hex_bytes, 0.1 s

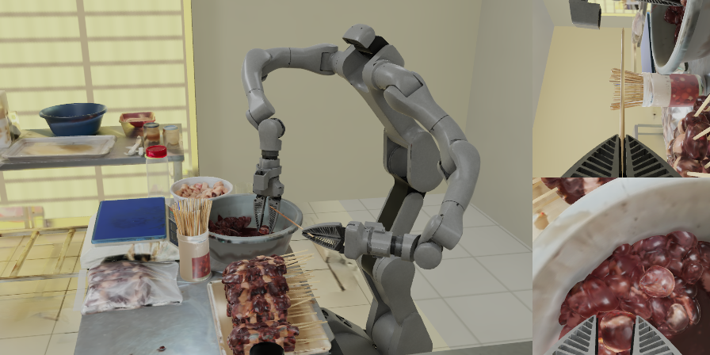R -3 796 1682, -6 98 -16, -94 0 35, 32. L 116 680 1410, -94 1 35, 1 100 0, 2. Camera 905, 0 34 94, 100 0 0

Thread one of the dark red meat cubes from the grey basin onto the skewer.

80C8047B6817800778C117FE8027FD800800800FFF
